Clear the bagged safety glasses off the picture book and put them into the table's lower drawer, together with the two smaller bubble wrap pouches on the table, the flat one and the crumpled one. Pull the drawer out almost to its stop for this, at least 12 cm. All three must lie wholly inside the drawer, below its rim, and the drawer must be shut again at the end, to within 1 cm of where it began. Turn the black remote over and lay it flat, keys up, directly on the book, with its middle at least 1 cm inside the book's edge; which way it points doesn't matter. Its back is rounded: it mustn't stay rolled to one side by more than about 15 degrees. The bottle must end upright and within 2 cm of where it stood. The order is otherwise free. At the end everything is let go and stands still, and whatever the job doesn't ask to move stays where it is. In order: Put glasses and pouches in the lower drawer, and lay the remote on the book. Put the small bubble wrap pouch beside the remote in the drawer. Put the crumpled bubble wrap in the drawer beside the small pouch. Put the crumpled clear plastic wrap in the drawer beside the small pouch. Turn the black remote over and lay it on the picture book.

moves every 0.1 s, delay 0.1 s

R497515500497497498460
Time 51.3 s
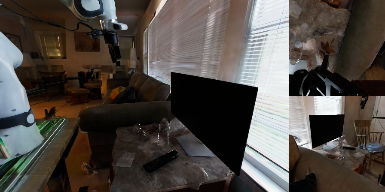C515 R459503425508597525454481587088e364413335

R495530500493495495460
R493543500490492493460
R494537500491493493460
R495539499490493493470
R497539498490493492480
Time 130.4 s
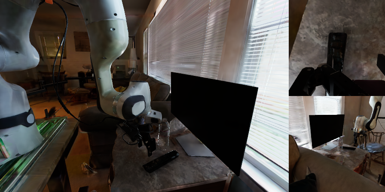C515 R502605369508600504440502580076e449446336

R510508491500504501500
R509507492500504501500
R509507492500503501500
R509507491500503502500
R509507491500503502500
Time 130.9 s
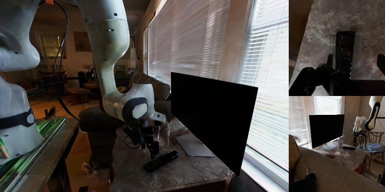C515 R506605366509600504445501583076e449447334

R506507493
R504506495
R502506497
R501506499
R500506499
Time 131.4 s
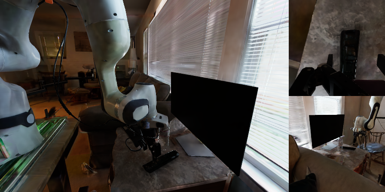C515 R507606364509599505446500584076e450448332

R500506498
R501505498
R501503498
R501502499
hold
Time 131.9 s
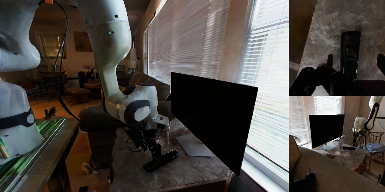C515 R507607364507600504446500584076e450449332

hold
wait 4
R499514501
R499529501
R500537502
R502540504
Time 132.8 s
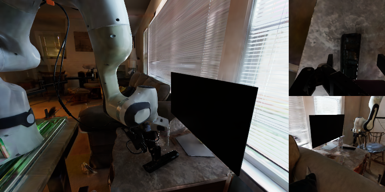C515 R506612364505600504446500584076e452452332

R504539505
R505532504501502497500
R506525502501502497500
R506516502501502497500
R506508501500501497500
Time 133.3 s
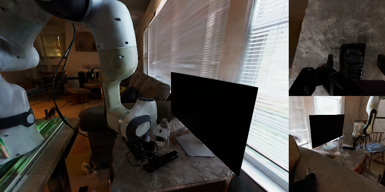C515 R506622364505600504446499584076e457461335

R505503501
R504501501
R503500502500501498460
R503500502500501498460
R502500501500501498460
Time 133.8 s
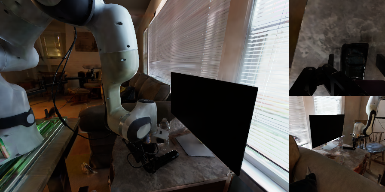C515 R507623365506600504446500584068e458462336

R501501500500501499460
R500501500500501499460
R500501500501501500460
R499482500499500500460
R499463499498499500460
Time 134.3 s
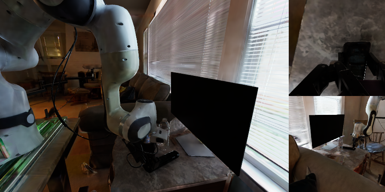C515 R507623365508600504446501584045e457460337

R498444499496499500490
R495429497495498501490
R490439494495499502490
R487456492496499502490e475459497
R484475492498499503490
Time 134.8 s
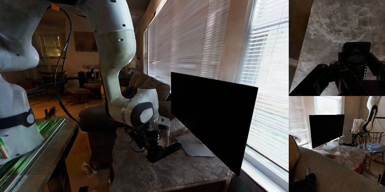C515 R511608366511599501446505584045e452452336

R483487494499499504490
R485492495499499504490
R488493495499499503490
R492491496
R495492498
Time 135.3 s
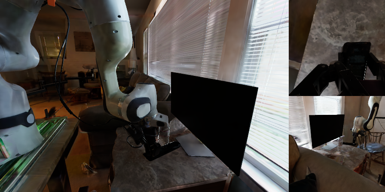C515 R507606364508600500446504584045e450448336

R498494499
R499497500
hold
R501502501
R502502501
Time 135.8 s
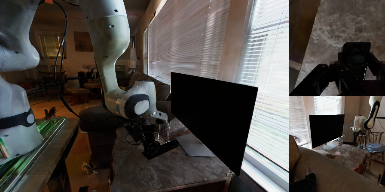C515 R506604364508600499445505584045e448445336

R502502501
R502502501
R502502500
R502502501
R502502501
R502502500
R501494507499507504490
R500485513498514509490
R500477519497519512490
R501470521496521513490
R500467520495522513490
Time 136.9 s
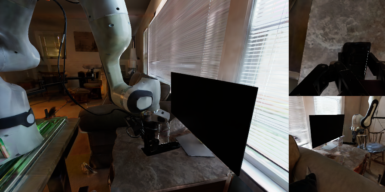C515 R505600369496600498459501591045e447444336

R499467518494523513490
R499468518494524513490
R499469518494525514490
R499470518494526514490
R500471519494526514490
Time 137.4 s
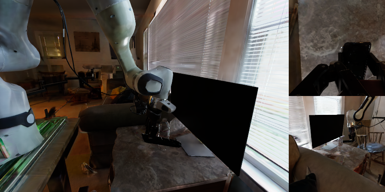C515 R504589376478597497483500599045e446442338

R501472520494526514490
R501474521495526514490
R502476522496526514490
R502479522498526514490
R502482522499527514490
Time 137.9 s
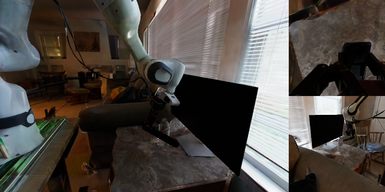C515 R502577385459591504516502599045e446442339

R502484522500527514490
R502486522502527513490
R502487522503527513490
R502488520505527513490e505507493
R502488519506527513490e503505492
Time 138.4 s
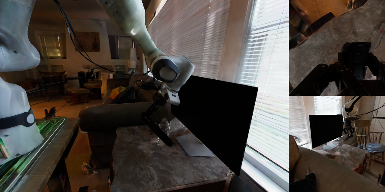C515 R502570394449583525545501589045e447443338

R502489518507527512490
R501491517507527512490
R499493516507526512490
R497495516508526511490
R498497517509527510490
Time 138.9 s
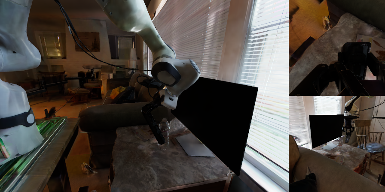C515 R502564403451570551570497572045e447444334

R497498516510527509490
R497500516510526508490
R496501515510525507490
R496501515511525506490
R496502516512524506490
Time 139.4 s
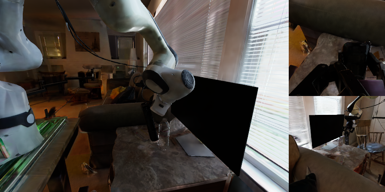C515 R503562411465555576589494545045e445443327

R497503516512524506490
R498504517512524505490
R500505519513524505490
R501506520513523505490
R502507522514523504490
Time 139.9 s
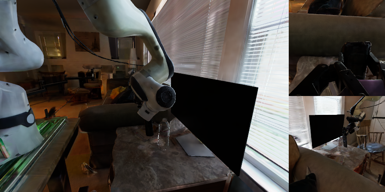C515 R504560418487539591598492518045e445445320

R504508523514523504490
R506509526515523503490e513535478
R508510529515523503490e516542480
R511512532515522502490
R513514536515522501490
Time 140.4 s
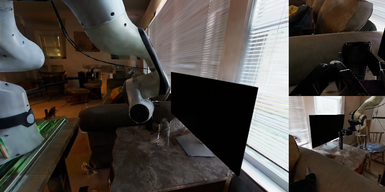C515 R508559430518518597598493483045e449456313

R517516538515521500490
R522518540515521499490
R519518533512516499490
R519520535512515499490
R520520539512515498490
